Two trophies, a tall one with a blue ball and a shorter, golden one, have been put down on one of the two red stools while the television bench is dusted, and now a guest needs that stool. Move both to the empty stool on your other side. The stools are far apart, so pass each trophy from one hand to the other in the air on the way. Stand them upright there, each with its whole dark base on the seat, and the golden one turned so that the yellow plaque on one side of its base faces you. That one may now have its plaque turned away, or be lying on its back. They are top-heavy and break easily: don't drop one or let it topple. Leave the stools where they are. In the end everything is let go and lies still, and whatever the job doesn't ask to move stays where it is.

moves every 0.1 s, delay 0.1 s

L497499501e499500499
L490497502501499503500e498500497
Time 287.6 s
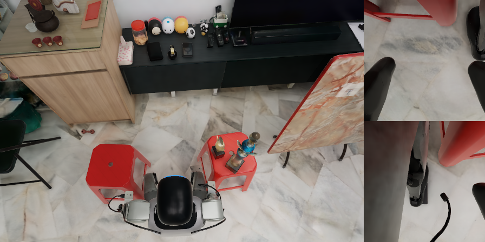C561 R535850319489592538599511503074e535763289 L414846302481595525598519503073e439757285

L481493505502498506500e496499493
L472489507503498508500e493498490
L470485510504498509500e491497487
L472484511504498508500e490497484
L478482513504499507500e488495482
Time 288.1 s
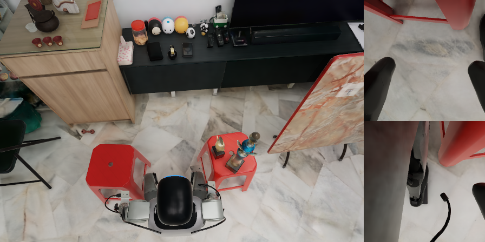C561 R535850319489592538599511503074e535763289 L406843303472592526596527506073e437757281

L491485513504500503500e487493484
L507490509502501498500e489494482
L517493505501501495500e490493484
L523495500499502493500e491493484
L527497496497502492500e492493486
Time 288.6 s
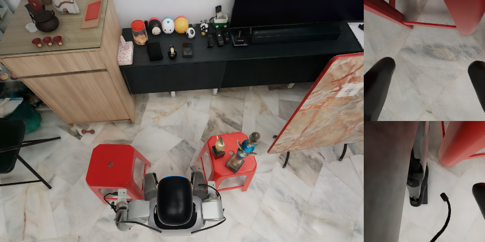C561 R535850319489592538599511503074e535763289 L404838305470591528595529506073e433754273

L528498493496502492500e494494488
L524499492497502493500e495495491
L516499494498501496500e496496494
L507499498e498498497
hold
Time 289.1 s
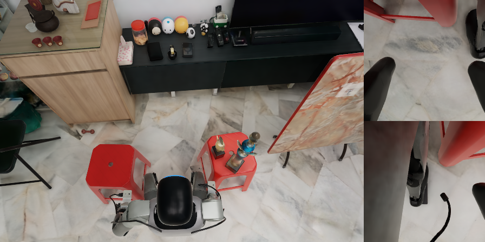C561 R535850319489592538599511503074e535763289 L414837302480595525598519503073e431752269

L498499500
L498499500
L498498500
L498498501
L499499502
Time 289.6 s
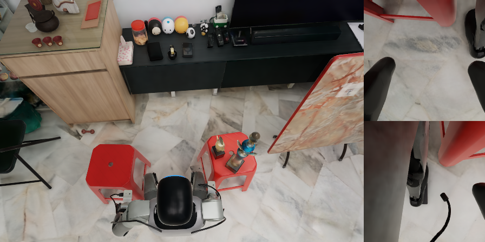C561 R535850319489592538599511503074e535763289 L415837302481595525598519503073e431752269

L498500500
L498500499
hold
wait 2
R503500501e501500499
R511499502501501497500e502500496
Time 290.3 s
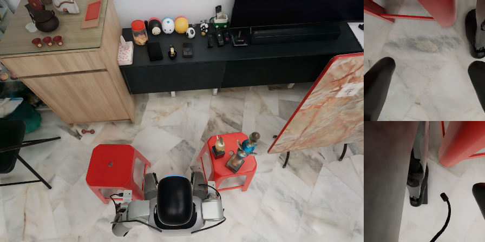C561 R535850319489592538599511503074e535763288 L414837302480595525598520503073e431752269

R520497505501503494500e504501492
R526493509503503493500e507501487
R528490510503504492500e510500483
R520487512503503495500e513499481
R504485513503501499500e511498482
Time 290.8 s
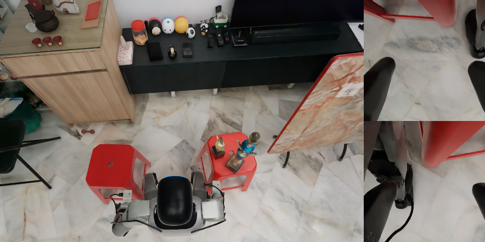C561 R546848320500592539600501499074e537764284 L414837302480595525598520503073e431752269

R491485509502500503500e510498481
R482486505501499505500e509497482
R474487501500497507500e509497484
R471489496499496508500e507497486
R473491494498496508500e506497488
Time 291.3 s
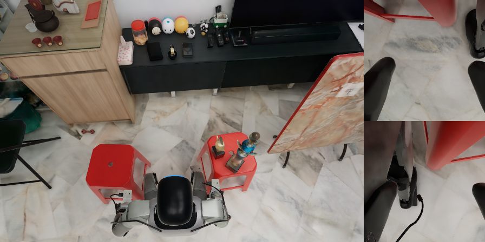C561 R541843321496592539600504501074e542763277 L414837302480595525598520503073e431752269

R480493496499498506500e504498493
R490496499500499503500e502499497
R496497501
R499498501
R500498501
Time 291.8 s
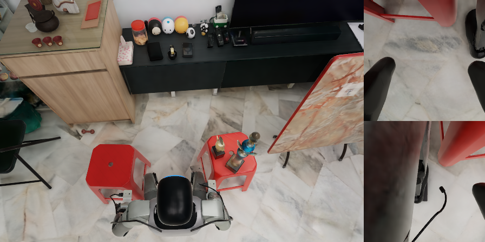C561 R535841319489592537599510504074e543762274 L414837302480595525598520503073e431752269

hold
R500499502
hold
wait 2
R501490501 L500492500
R501481500 L500483500
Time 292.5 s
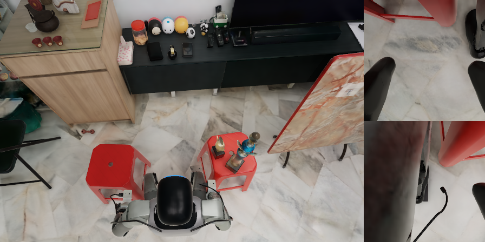C561 R535841319489592538599510504074e544761273 L414837302480595525598520503073e430751268

R504457505504502499500 L502461508505499500500
R507438510509503498500 L507445515509498499500
R519430521521508494500 L511436531520497499500
R528433531531512491500 L516436544528496498500
R537441537538516489500 L515437551534494499500
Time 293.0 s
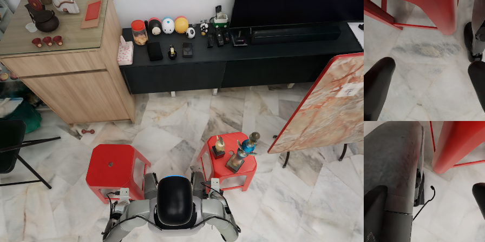C561 R539822320495587549600506499074e548756262 L415819305478591535598520508073e426743258

R542446537540516486500 L513436554537494500500
R544450535540516485500 L513437553538493500500
R545453530539516485500 L512437552538493501500
R545456526537516485500 L510436550538493501500
R544455525537516485500 L511436548538494501500
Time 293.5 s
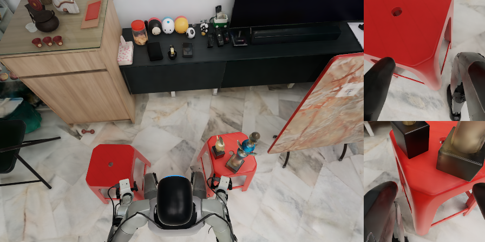C561 R555801335524546585597499474074e543756257 L420794325472563573596512527073e431743251

R538461520532514487500 L509444541533495501500
R532469514526511489500 L509453533527495502500
R521480507517507492500 L508467522518497501500
R514487504511505494500 L506477514513498501500
R506493501505502496500 L504487507507499500500
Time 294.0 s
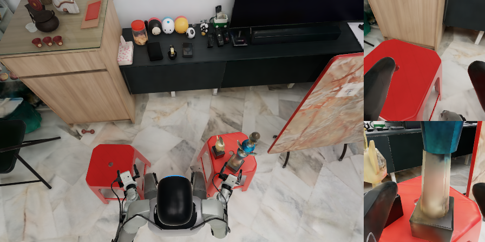C561 R569788344544505590590501456074e539762266 L422776340464529589593502537073e436749254

R502496501502501497500 L503493503504500500500
R499498501 L502496501
L502497501
L502497501
R499499501 L502497501
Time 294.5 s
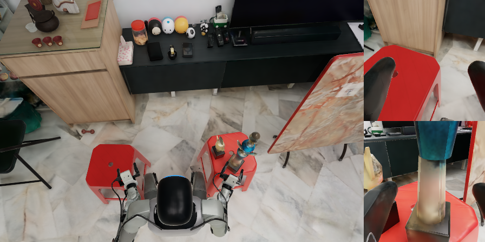C561 R570787344545501589589500455074e539762268 L422774341463526589593501538073e437749254

L502497501
L502497501
L501498500
hold
hold
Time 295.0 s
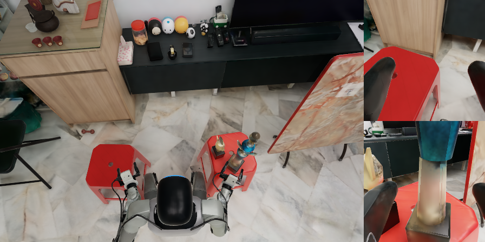C561 R570787344545501589589500455074e539762268 L423773342464525590593501537073e437750254

hold
R504501505500499500500
R507503510500498501500
R514504520
R521504527500499501500
R522504529
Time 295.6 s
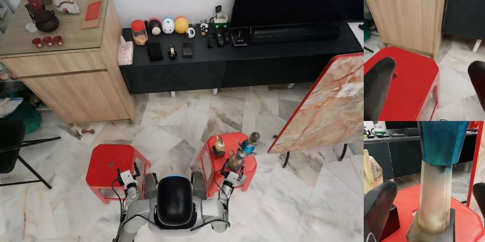C561 R572787350543500591591500457074e540763273 L423773342464525590593501537073e437750254

R520505525
R515505516
R511504510
R507502503
R505500501
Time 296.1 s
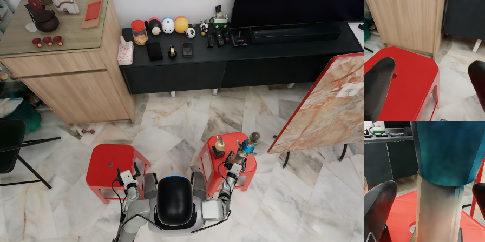C561 R577788360542501591591500458074e543762286 L423773342464525590593501537073e437750254

R503498500
R503498501
R503497501
R503498501
R502498501
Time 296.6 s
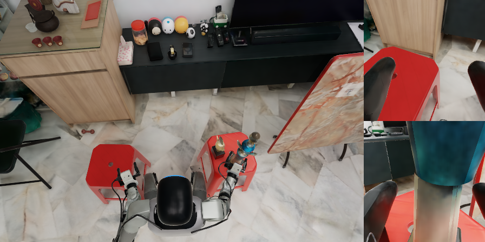C561 R578788360543501590590500457074e543762287 L423773342464525590593501537073e437750254

hold
hold
hold
hold
R500500500500500500460
R500500500500500500460
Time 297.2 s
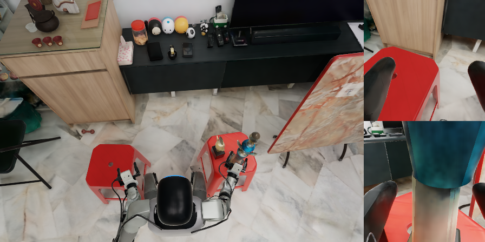C561 R578788360543501590590500457067e543762287 L423773342464525590593501537073e437750254

R500500500500500500460
R499500500500500500460
R499500500500500500460
R499500501500500500460
R499495500 L505499501500502500500
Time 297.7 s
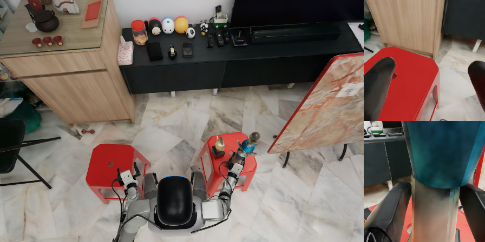C561 R579788360543501590590500457044e543762286 L423773342464525590593501537073e437749254

R499490500 L510498503500505500500
R496477499501498500490 L523497506501513500500
R495464499 L534496507501520500500
R477461487504491498490 L541494508502524499500
R460460478507484498490 L542493509502525499500
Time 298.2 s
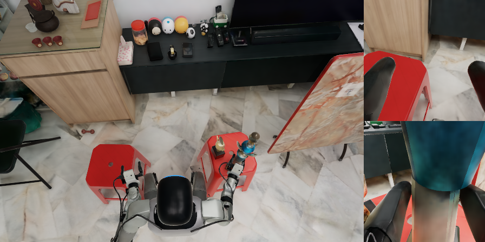C561 R577787356541509591591499459044e545761277 L431772344479523595598500522073e435749255

R444467480509477498490 L542493509501524499500
R436473488509473499490 L542493509501524499500
R431476502510470499490 L543494508501524498500
R430478509509469499490 L542496507501524498500
R430481517508469499490 L541496507501524499500
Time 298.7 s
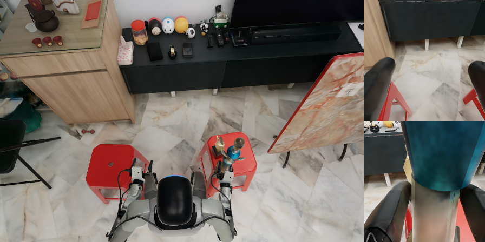C561 R553782348508509599600502492044e545758263 L448768349515520597599500485073e430747259

R430483520507469499490 L540497506500524499500
R431486523507469500490 L540497506500524499500
R431488523506469500490 L540498506499524499500
R433492523505470500490 L539498506499524499500
R433493522504471500490 L539499506499524500500
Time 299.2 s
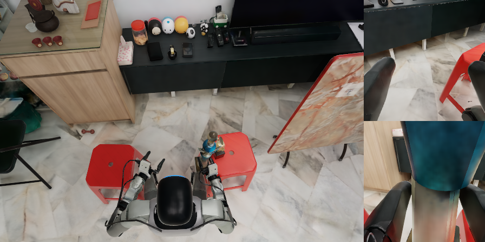C561 R523780356462505592593502538044e546760272 L466764353549516586587500450073e426749270

R437493520504472501490 L538499506499523500500
R441492519503474502490 L538499506499523500500
R452492516503479502490 L532499505499520499500
R460491514504483502490 L527500504499517499500
R473489510504489503490 L517501503499511499500
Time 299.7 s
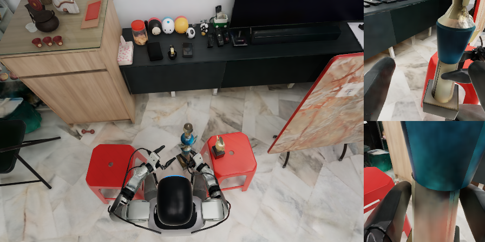C561 R498781364430506571571502570044e541762289 L482762356575515564565501424073e427750283

R481487508505492503490 L511499503499507499500
R490484506506496504490 L505499502500503499500
R493482506507498504490 L502497503
R495480506507500504490 L500497503
R496479506507500504490 L500497503
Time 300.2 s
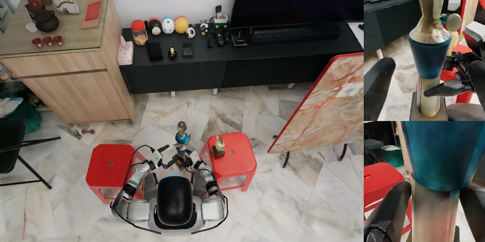C561 R493784364424508564565503576044e539761295 L486763356581515557558500418073e428750287

R496479507507500504490 L500497503
R495479506507500504490 L500497503
R497482505506500504490 L500497502
R499488503504500503490 L500498502
R500494503
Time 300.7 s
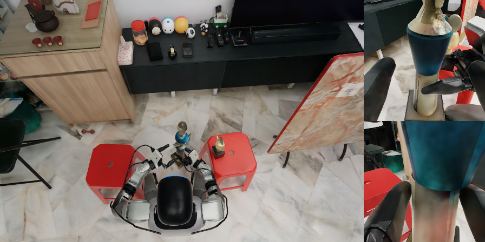C561 R492780365423503564564502577044e538761295 L486762357581515557558500418073e428750288

R500498501
hold
hold
hold
L504500504501501501500
L508500507503502503500
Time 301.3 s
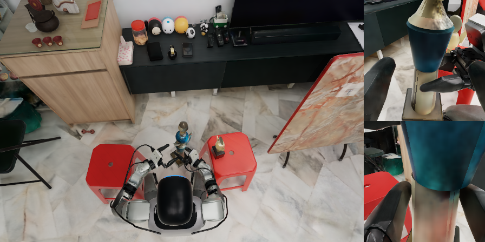C561 R492778366423501564564501577044e538761296 L486762357581514557558500418073e429750289

L517502513504503503500
L524506516503502504500
L526508517501501503500
L524510515
L516510510
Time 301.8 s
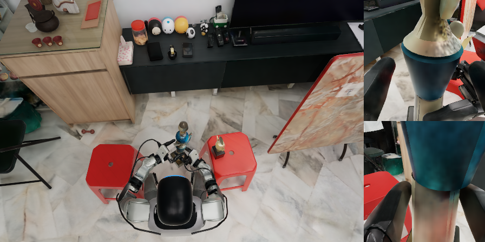C561 R492778366423501564564501577044e538761296 L495761364582513555555504417073e434751296

L511508506
L504506503
L503503501
hold
hold
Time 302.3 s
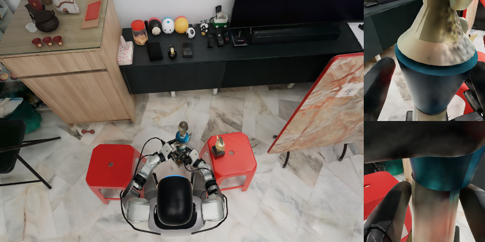C561 R492778366423501564564501577044e538761296 L498764367582515556556504417073e437752299

hold
L501500500501501500460
L501499500501501500460
L501500500501501500460
L500500500501500501460
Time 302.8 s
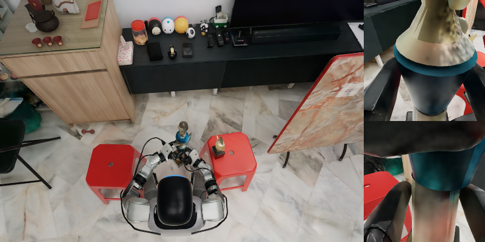C561 R492778366424501564564502576044e538761296 L499764367582515555556504417056e438752299

L500500500501500500460
L500500500500500500460
hold
hold
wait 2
R500500500500500500530
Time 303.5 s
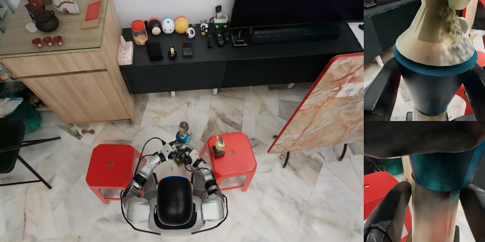C561 R492778366424501565565502576044e538761296 L499764367582515555555505417056e438752299

R500500500500500499530
R500502500499500499525
R501509499496501498506 L502488501504501497490
R502511499496501498500 L504483502505501496490
R501508499 L503487502504501497490
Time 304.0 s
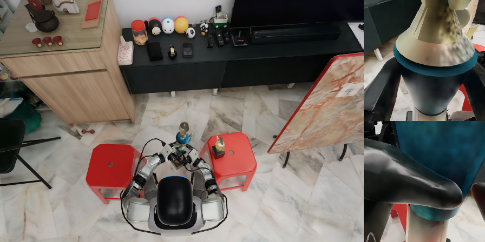C561 R492776366423498564564500577072e538761296 L498767366581519555556504417056e437752299

R501507498 L502492501
R507505493 L496495502501498499490
R513504488 L491498502500496500490
R530500476500502500500 L477498504499491500490
R543496468500505501500 L466501505499486500490
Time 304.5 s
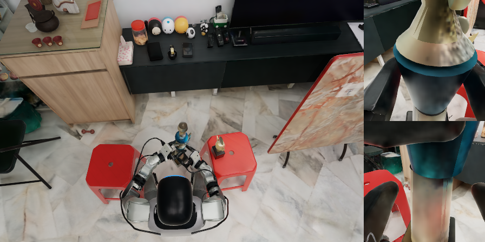C561 R495779363424503565565501576072e540761292 L497764366581515557557505418056e436752298

R552495477497517501500 L449500508499479499490
R550493491495527501500 L440496509500475499490
R546495503494534500500 L432493511500473499490
R545498508493536499500 L431492512501473499490
R542501510492536498500 L430493511501473499490
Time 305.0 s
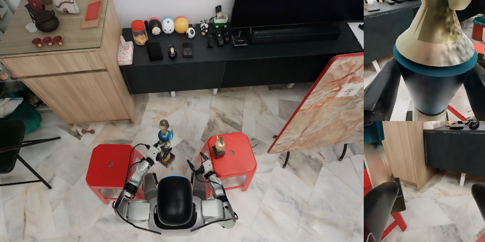C561 R516781356448510585586506551072e548760276 L474764369558516580580504441056e430752288

R541503510491536497500 L429494510501472500490
R540504509490536497500 L428494510500472500490
R540506507490536497500 L428494510500472500490
R540507506490535497500 L427496509500472500490
R540506506490535496500 L425498508499472501490
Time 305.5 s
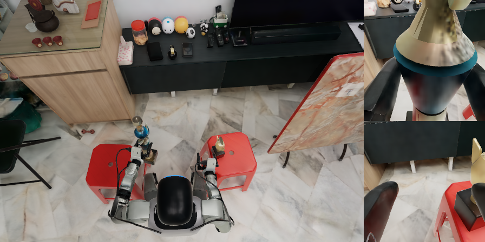C561 R532783361499525597600508499072e543762272 L445761372522514596597501477056e427751281

R535505505491531496500 L423500507499471501490
R529505503492526497500 L423502506498471501490
R521504501494518497500 L424503506498471501490
R515505499495512498500 L425502506498472502490
R509503499497506498500 L431506504498475502490
